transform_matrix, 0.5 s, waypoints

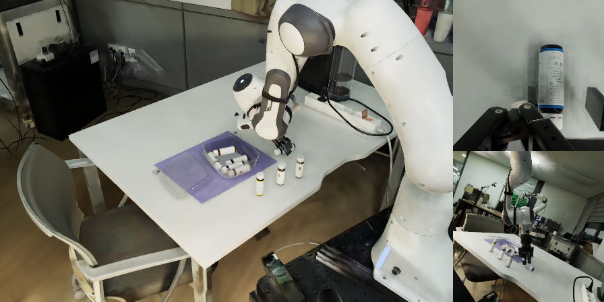R 567 -116 27, -1 -52 -86, -100 1 1, 50. Camera -307 679 836, 69 -44 -58, -54 -84 0
matrix: -0.002 -1.000 -0.011 0.567 -0.857 0.007 -0.515 -0.116 0.515 0.008 -0.857 0.027; gripper: 0.050

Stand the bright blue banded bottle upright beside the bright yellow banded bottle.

matrix: -0.017 -1.000 -0.011 0.574 -0.848 0.020 -0.529 -0.116 0.530 0.000 -0.848 0.020
